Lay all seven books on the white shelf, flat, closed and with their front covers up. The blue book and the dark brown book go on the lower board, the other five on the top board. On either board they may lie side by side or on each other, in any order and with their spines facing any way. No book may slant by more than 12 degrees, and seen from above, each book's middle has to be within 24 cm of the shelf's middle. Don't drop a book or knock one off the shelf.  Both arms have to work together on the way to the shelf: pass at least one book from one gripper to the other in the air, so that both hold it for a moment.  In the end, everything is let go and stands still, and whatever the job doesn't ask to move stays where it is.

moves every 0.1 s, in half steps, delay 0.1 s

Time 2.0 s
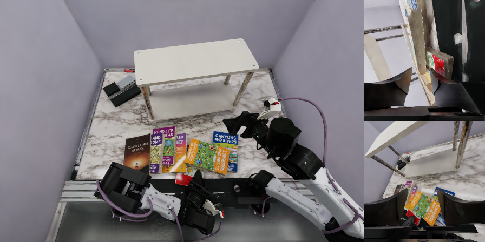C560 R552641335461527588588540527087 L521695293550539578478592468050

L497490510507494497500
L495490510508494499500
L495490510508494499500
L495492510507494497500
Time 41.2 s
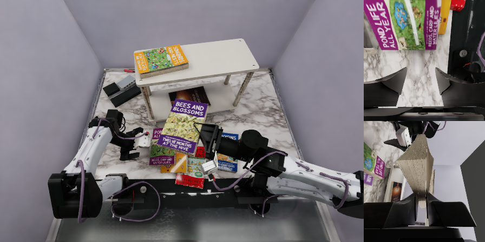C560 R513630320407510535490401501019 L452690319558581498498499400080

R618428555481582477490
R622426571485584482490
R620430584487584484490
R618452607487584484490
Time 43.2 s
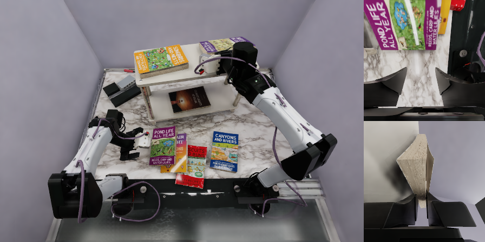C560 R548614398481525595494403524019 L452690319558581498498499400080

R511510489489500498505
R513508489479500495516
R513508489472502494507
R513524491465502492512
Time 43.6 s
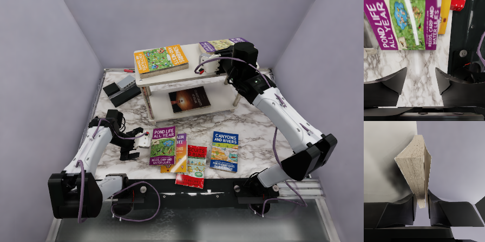C560 R547611398479524595494403523031 L452690319558581498498499400080

R512550491457504489505
R513570489453504488507
R513574484450504487500
R516572470455504489500
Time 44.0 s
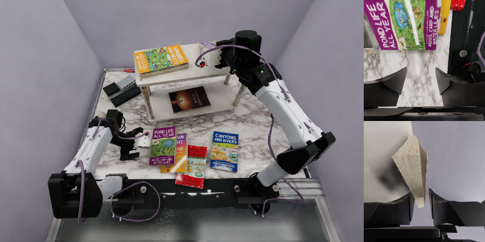C560 R547607398480533592492406532042 L452690319558581498498499400080

R518568457462504491500
R523564442469504493500
R523552431474504495500
R530536416479504495500
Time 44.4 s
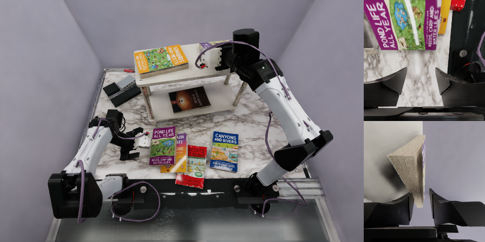C560 R548611396481541589491409540043 L452690319558581498498499400080

R530518400481504496500
R528512406483504496500
R527516419483504496500
R525540443480506493500
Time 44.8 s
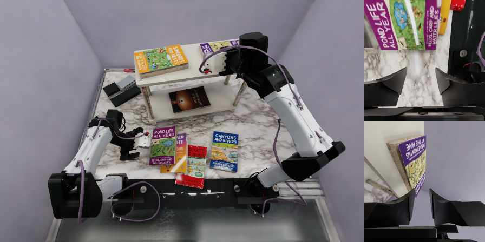C560 R550606386478539589492408538043 L452690319558581498498499400080

R519564465474508489500
R512578476472506487500
R509580479472506487500
R509578479474506489500
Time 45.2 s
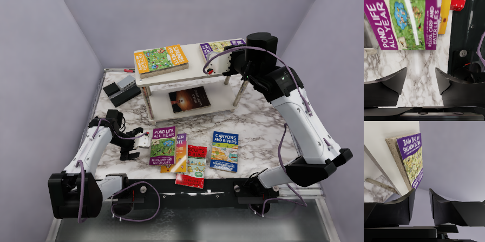C560 R551603383478537590493407537043 L452690319558581498498499400080

R510576481474506489500
R510568481476504488500
R512540480482504492500
R509522486490502495500
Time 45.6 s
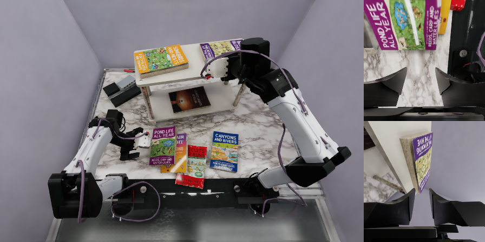C560 R551610382481545587491411544043 L452690319558581498498499400080

R506512489492502497500
R504504494
R503498497
R499494498
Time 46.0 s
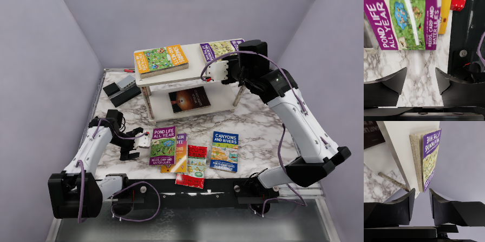C560 R553614380483550585489413549043 L452690319558581498498499400080

R498490501
R498490501
R499490503
R501490502
R499490503
R501490502
R498490501
R501492502
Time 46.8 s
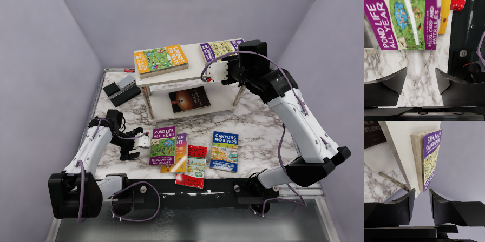C560 R553613380483550585489413549043 L452690319558581498498499400080

R501496502
R499498503
R498498501
hold
R490512485500490500500 L517486494500502494500
R481524467500482500500 L532474488500502489500
R459556428498460501505 L537496539500504483500
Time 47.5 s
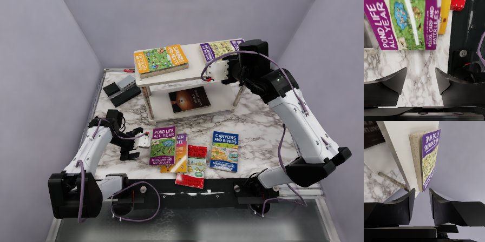C560 R553613380483549585490413548043 L452690319558581498499499400080

R436582396497442499505 L539520594502504478500
R418600382496428500506 L528528594501502480500
R407604382498420501500 L520524580508502486500
R399610393499418503505 L514504546518502491500
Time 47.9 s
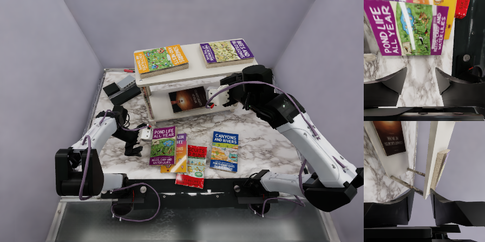C560 R547624363463550578479413545048 L456695326564577491498490400080

R395622399499416503500 L512488532521502494500
R390628403501416502506 L511496522517502494500
R390630405502416506500 L510502515513502495500
R390630410505416509505 L510506509509502496500
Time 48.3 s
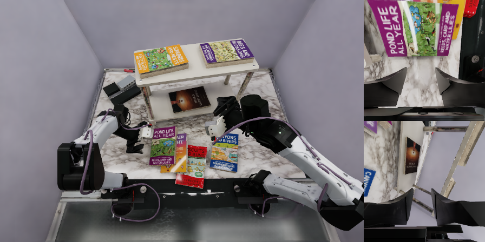C560 R535642347437550559464414536054 L456696329565576495498495400080

R391630413506414510500 L508510505507502495500
R390630420509414513505 L508510505507502495500
R389630423509414518500 L508512503505504496500
R399628432509422518500 L508514503505502496500
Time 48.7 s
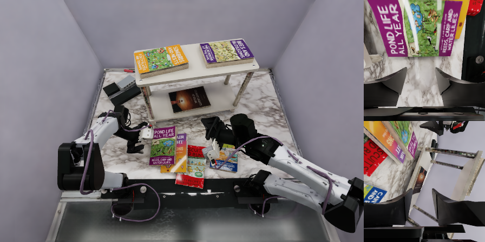C560 R522663335419548533456413521060 L456698330565576496498497400080

R412618438509430518500 L508516503503502497500
R436590452512448519500 L510518503
R456570463512462519500 L508518503
R473546474510474515500 L508514503
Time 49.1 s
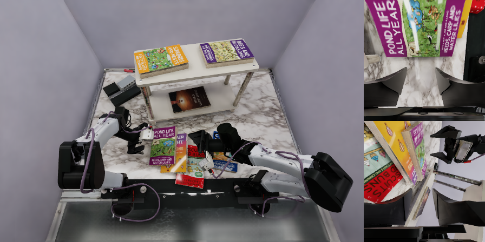C560 R512684329412546510455411509061 L456700330565576496498497400080

R483534479507482512500 L508512503
R490520480503486507500 L509506501
R498518477500488504500 L509504501
R501522476496488500500 L509502501
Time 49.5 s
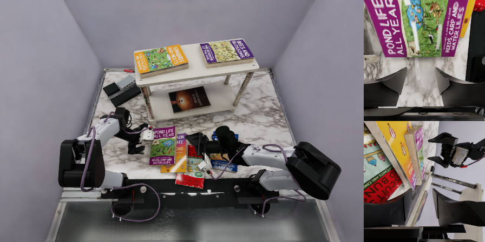C560 R509686329408539508461408502061 L456702330565576497498498400080

R504530473495490498500 L508502499
R507534474493490494500 L508500499
R507536474492490495500 L508500499
R506534476492492495500 L506500500
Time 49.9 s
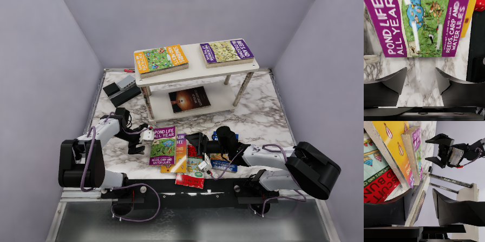C560 R508686328408538507462407500061 L456702330565576497498498400080

R504524483494494496500 L504500500
R501512491
hold
hold
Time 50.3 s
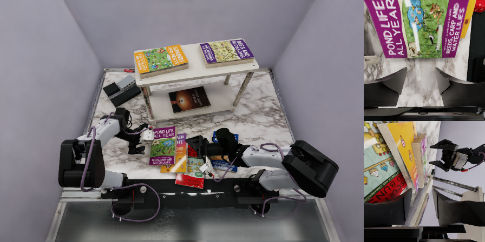C560 R509690326408540503460408502061 L457702330566575497497499400080

hold
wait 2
R496502501 L502506499
R494508502501500497500 L504510500
R486516503 L511522500
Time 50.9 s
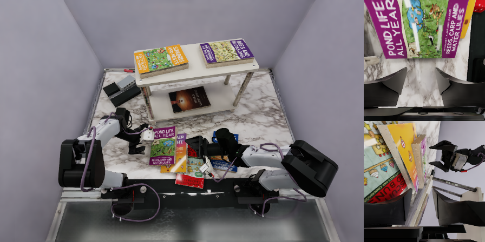C560 R509690326408540502460408501061 L457702330566575497497499400080

R481522507502500495500 L515530501
R482514509 L524524501
R485502517506504498500 L531514507
R487486522510506503500 L537498512504494500500
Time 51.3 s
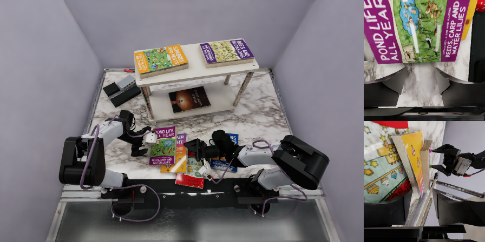C560 R507696323410543498457410503061 L460707328566575495495497400080

R490480523510506503500 L539492513504494500500
R492482523510506503500 L541488512504492500500
R493484520507506502500 L544484509504494500500
R493484520507506502500 L544484509504494500500
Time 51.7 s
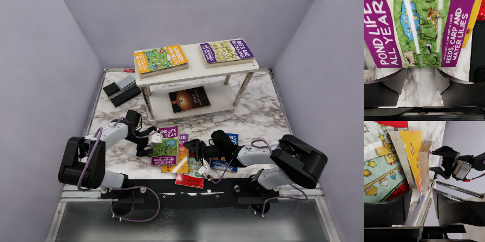C560 R507696324410543499457410502061 L466707329566575495496497400080

R492484518507506502500 L545484511504494500500
R493486516505504502500 L543482511506494500500
R494488511 L544482513506496500500
R494488507 L544478515508496499500
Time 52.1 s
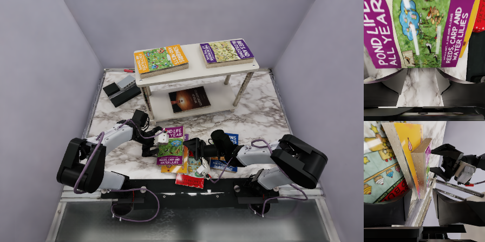C560 R507695325410544502456410501061 L473705328566575494496496400080

R495490504 L547478516508496499500
R496492501 L548474520510496498500
R497492499 L552472525510494498500
R497494499 L552468529512494498500
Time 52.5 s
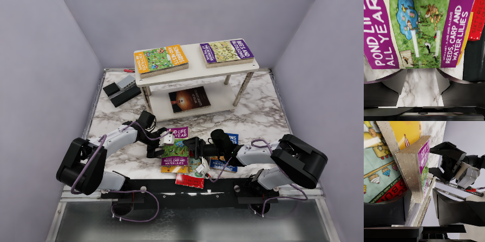C560 R506694326410544503456410501061 L479705326565576492496494400080

R497494499 L555464532513494495500
R497494499 L555464532513498491500
R497494497 L555464532514502486500
R497492497500498506483 L553464533515504483500
